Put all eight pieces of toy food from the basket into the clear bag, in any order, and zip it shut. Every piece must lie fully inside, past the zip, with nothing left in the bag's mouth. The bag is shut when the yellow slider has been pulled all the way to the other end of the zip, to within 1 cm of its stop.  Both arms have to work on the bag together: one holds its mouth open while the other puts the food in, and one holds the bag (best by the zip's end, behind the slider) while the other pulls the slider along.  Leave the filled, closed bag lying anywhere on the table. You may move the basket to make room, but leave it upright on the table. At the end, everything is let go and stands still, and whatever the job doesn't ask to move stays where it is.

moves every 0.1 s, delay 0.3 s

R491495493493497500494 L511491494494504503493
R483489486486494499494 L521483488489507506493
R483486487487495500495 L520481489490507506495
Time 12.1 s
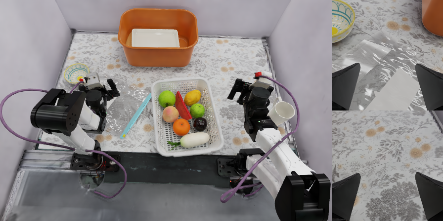C562 R588680372520529594597505478091 L430698387484516597597486518092

R479478486487494500493 L523481488487508508492
R479484480482494500493 L521499483477507511492
R484491482484496499495 L517509483477505511494
R483488480482496499493 L518495481480506511492
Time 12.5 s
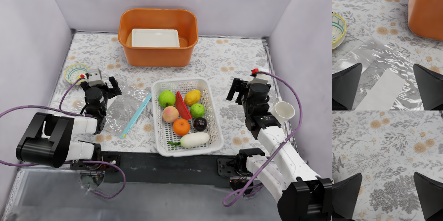C562 R583678370515538591598503483085 L436688385491515598599488511084

R483493477479496499493 L518495479478506513493
R487495481483497499495 L513498482481505511495
R484493480483497499493 L516491481482505511492
R483498475480496499493 L515493478481505513493
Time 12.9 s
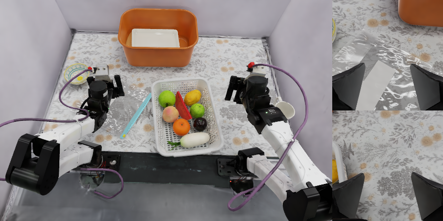C562 R576674365508551585600501490076 L443686381498531595600497503073

R476496473478494499489 L523491475479508514489
R474495473478493499494 L526489475479509514494
R474504470475493499490 L523497474478508515492
R474508468474493499494 L522503472477508516500
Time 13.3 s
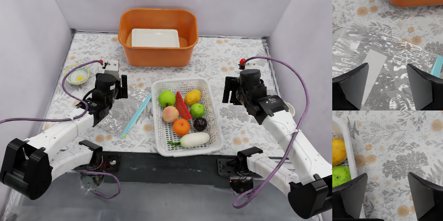C562 R570674360503567574600498497066 L451682376504546589600507493063

R475507468475493500489 L521505472478508515493
R474506468475493500493 L521505472479507514495
R482502475482496501495 L519505475481506513493
R490498483489499501500 L517504477483505511495
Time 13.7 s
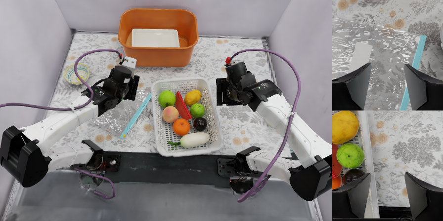C562 R561676353498583556600497507055 L462680369509563577596517476054

R497494490496501501500 L513503481486504510500
R499492494 L506501486491501507500
R498491497 L505499488492501505500
R498491498 L505499489493501504500
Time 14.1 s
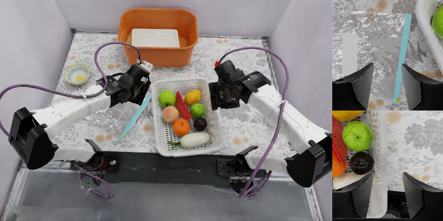C562 R556679347496592540599499512050 L470681362507577564590523462046

R498491499 L508497491494502503500
R499494499 L510498491494502502500
R500497499 L509498491495502502500
L509497492495501502500
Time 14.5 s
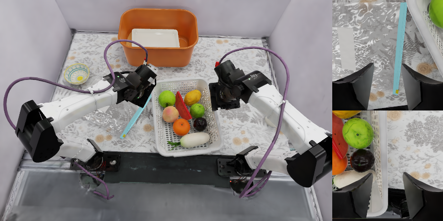C562 R556678346496592539599499512050 L472682359504582557587526458046

L509497492495502502500
L507497494496501502500
L504497495497500501500
L502496496
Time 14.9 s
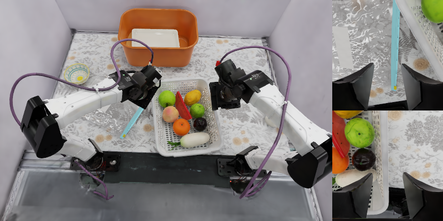C562 R555677346496592539599500511050 L474683357503585553584526453046

L501495497
L502495498
L502496498
L502496498
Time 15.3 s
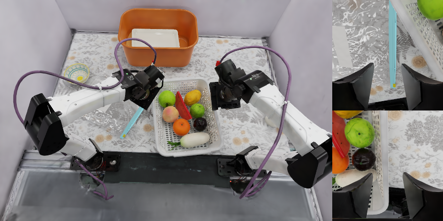C562 R555677346496592539599500511050 L475683356502586551583526452046

L501498499
hold
hold
hold
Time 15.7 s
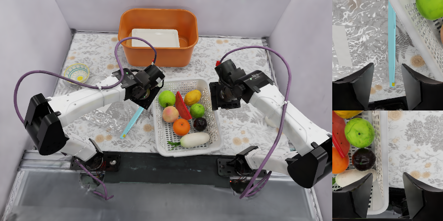C562 R555677346496592539599500511050 L476682355502586551584526452046

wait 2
R497513503
R495527505
R494537508
R495541509
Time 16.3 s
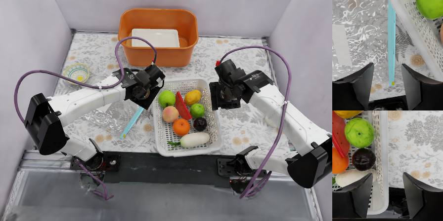C562 R555677346495592540599500511050 L476682355502586550584526452046

R495536513
R496533515
R498524512
R500516508
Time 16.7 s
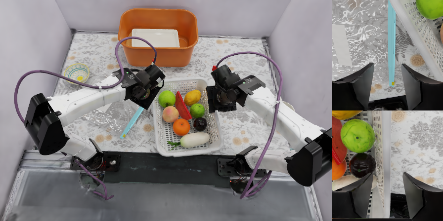C562 R554686347495592539599500512050 L476682355502586550584526452046

R500509504500500500460
R502508501499500500460
R503508499498500499462
R503508498498500499484
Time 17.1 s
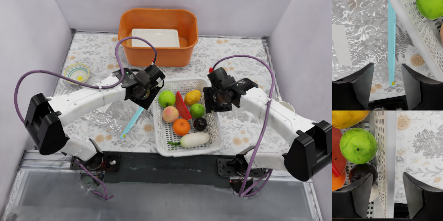C562 R552691350494591540599501512044 L476682355502586550584526452046

R503508498498500499484
R503508498498500499484
R509507500
R516506502
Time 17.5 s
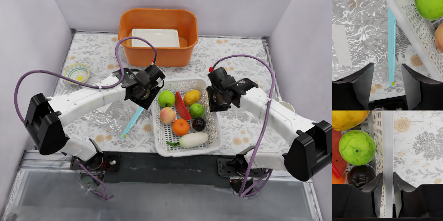C562 R552691351494591541599501512017 L476682355502586550584526452046

R523505504
R529504505498500497490
R538503505499500495490
R544503505499499494490
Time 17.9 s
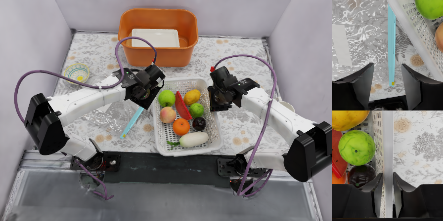C562 R553691351492591541599504512016 L476682355502586550584526452046

R548504504498498494490
R549504504498497493490
R548504503497496493490
R547504503497496493490
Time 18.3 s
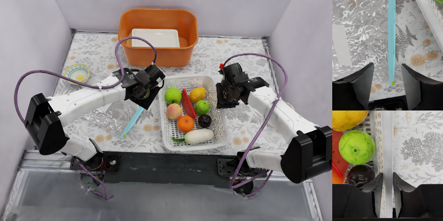C562 R562691355490590542599506510016 L476682355502586550584526452046

R547504503497496493490
R548504504497496493490
R545505504496496492490
R541506503496496492490
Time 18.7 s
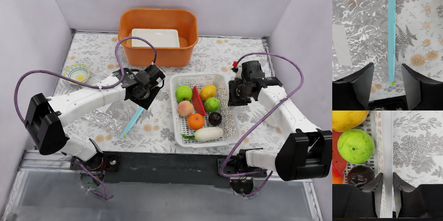C562 R574691358490590543599507509016 L476682355502586550584526452046

R536506501496496492490
R535507500496496492490
R529507498496497491490
R524507497495498490490
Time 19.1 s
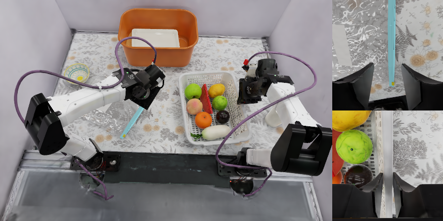C562 R584691361488589543599509510016 L476682355502586550584526452046

R519506495495498490525
R518507495495499490525
R517506494495500490522
R510501495498500494500
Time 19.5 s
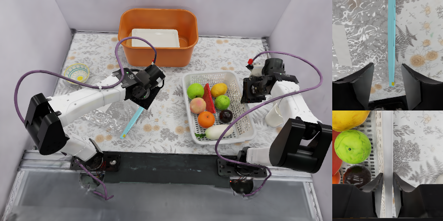C562 R587691362486589543599510512016 L476682355502586550584526452046

R506498496499500496500
R503498496
R501498497
R499484491 L500506499501499506500
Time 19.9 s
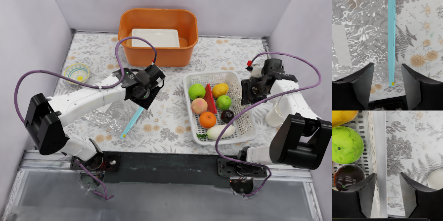C562 R592693361493591540599502513040 L476682355502586550584526452046

R498470485 L500511497503498512500
R498467486 L500512497503498514500
R484468486505500503522 L498513496504497516500
R471478483506499504522 L494511498505495518500
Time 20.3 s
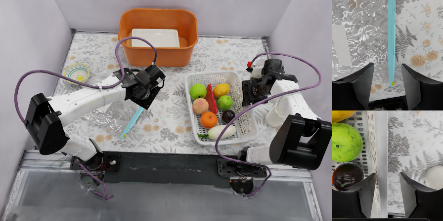C562 R593693359495593538599500513040 L476683355501586551583527452046

R467486480505499504516 L493508498505494517500
R459494477504499505522 L492512497505494518500
R458500476503500506521 L490514496505494518500
R456504476503501506515 L490515496505495518500
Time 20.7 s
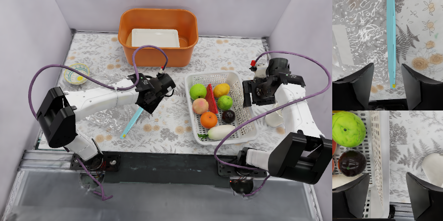C562 R591684354497591542599497513061 L478687355490584553578540452046

R456505476504502506510 L490519496505495519500
R457506478505503506509 L490520497506495519500
R461508480505504506506 L490520498506495519500
R472507487503506505500 L490512498506496515500
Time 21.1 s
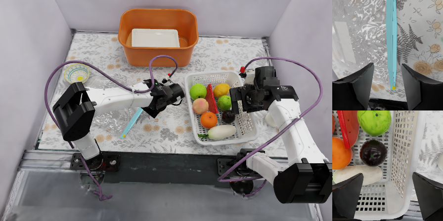C562 R579683346494589546598497518083 L478693354476580555573552456046

R477506492503507505500 L490503499505497510500
R479505495503507505500 L490495499505498506500
R478507494503505505500 L491492499504498505500
R479506495504504505500 L491493498503499505500
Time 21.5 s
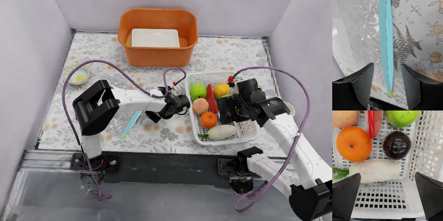C562 R569685340492586550598497520090 L478701353464574557566563459046

R481503498504504506500 L491493498502499505500
R483501500504504506500 L491494498502499505500
R483501502504504506500 L492495498502499505500
R484501501503503505500 L494496498501500504500
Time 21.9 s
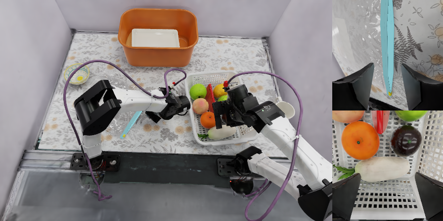C562 R565688336494586550598496519090 L478701354463573558566564461046

R483502500503503505500 L496498499
R484501500503502505500 L498499500
R486501502503502505500
R489500503502502505500
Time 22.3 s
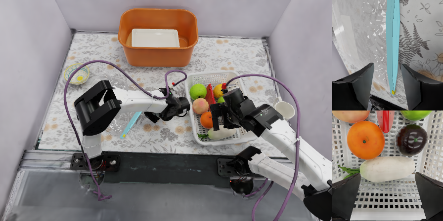C562 R562688335493585553598497518090 L476699353460570559563568463046

R490499504502502505500
R490499504502502505500
R490499504502502505500
R490499503502501505500
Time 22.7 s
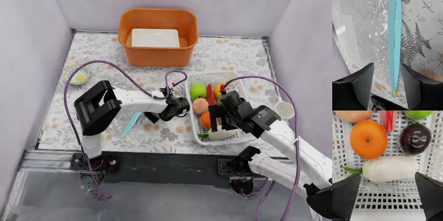C562 R561689334494584553598496517090 L475699353460570559563568463046

R491499503501501504500
R494499502501500503500
R496499501
R498500500
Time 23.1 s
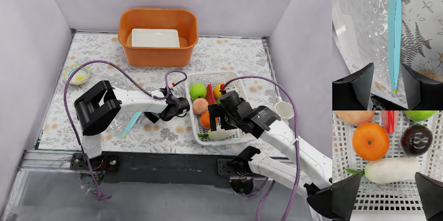C562 R560689335493583555599498516090 L475699353460570559563568463046

hold
hold
hold
hold
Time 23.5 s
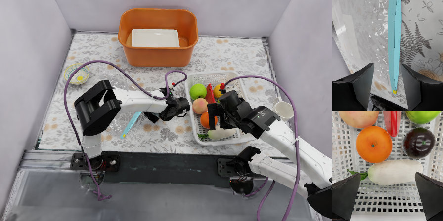C562 R558689336491582556599500515090 L475699353460570559563568463046

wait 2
R491511504
R482522510
R478526514
R478526519 L491509504
R480521524504503503500 L481518509500499499500
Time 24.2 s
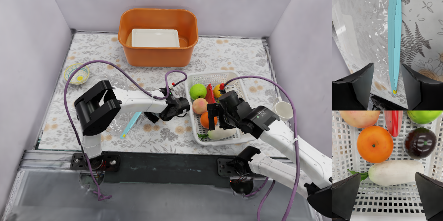C562 R557690336491583555599500516090 L475699353460570559563568463046

R484517525506503504500 L474524510
R488515525506503503500 L471523511
R492513524505503503500 L479517512
R494513523505502502500 L484514512502501496500
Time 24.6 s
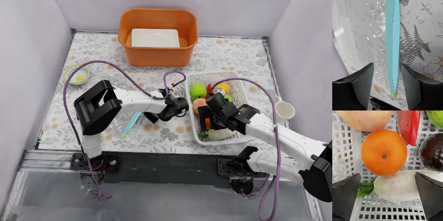C562 R552701339492586550598498518090 L473702354459570559562568462046

R497507518504502502500 L489509509502501497500
R498502513504500501500 L493506505502500498500
R498497509503500501500 L496506502
R500497507 L496506500
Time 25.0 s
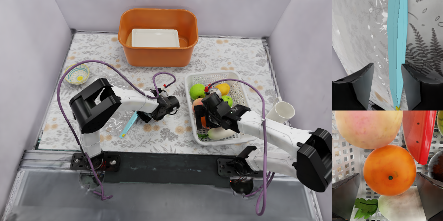C562 R550707343492585552599499516090 L466708357458570558562569462046

R501498505502500500460 L496506500501499498460
R502498504501501500460 L496506499500498498460
R502498504501501500460 L496504499500498499468
R501499503501501500460 L498501499500499499493
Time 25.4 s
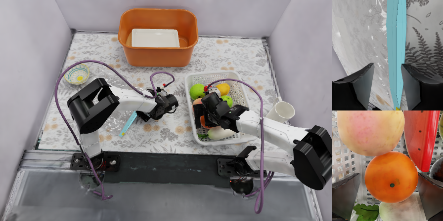C562 R549707345491584554599500517085 L466708359459570559562569462039

R500499502501500500460 L499500498
R500499501500500500460 L499500498
L500499498
R501478497 L499481501497498493499
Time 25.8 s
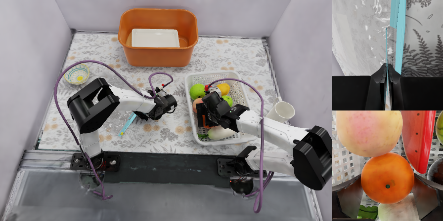C562 R550707346491584554599500516073 L465709359460570559563568463001

R501457493 L498464504494497486499
R497441495501497504490 L499448508492496480499
R494435498502494509490 L503440510491497478499
R492447499500489513490 L510445508489500479499
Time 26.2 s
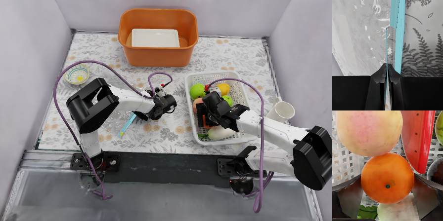C562 R550706346492584554599499516073 L464709359461571558565566463001

R490458499498485514490 L513453504486501480499
R480465502498482517490 L519461503485502480499
R468464505500479519490 L526463504485501479499
R457465508502479521490 L533467504486502479499
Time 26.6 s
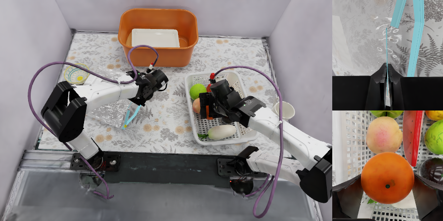C562 R547687348481579558598509520073 L466691364475581552582546467001

R450466512503479522490 L538473505486501480499
R457471511504483519490 L531486501487502485499
R456469513505484520490 L531488501487500485499
R455466515506485521490 L532484502487499483499
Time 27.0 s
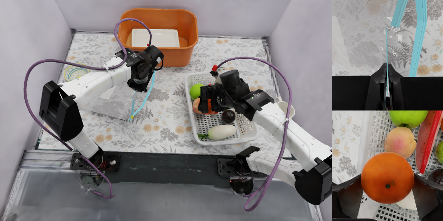C562 R541680350461576553591524533073 L473677368494589545590524465001

R459467515506487519490 L530483505489498484499
R458465516506487520490 L522490502492499489499
R460465515506487519490 L512499496493500494499
R460464514506487519490 L507503495495501497499
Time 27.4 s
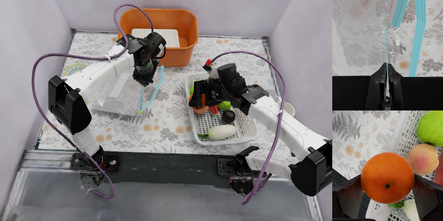C562 R530676354444568547582536545073 L482671370507593536593507464001

R469469511506490516490 L506503498496501498499
R473470508505492515490 L506502500497500498499
R476471507505493514490 L505502500
R476473507504493513490 L505501501
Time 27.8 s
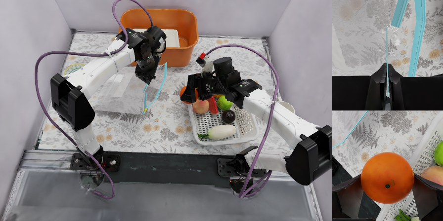C562 R521672358431559542571545554073 L485669370512594532594500465001

R478474507503493512490 L503500501
R480474506503494511490 L502499501
R482474505503494510490
R483475504503495510490
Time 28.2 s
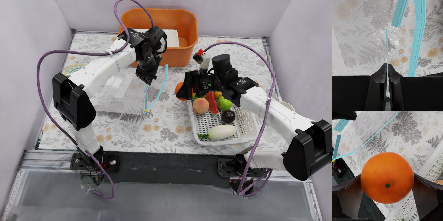C562 R516670360425553540565549558073 L486670369513595529594498465001

R483476504503495509490
R484478503503495509490
R487479502503496508490
R489480501503496507490
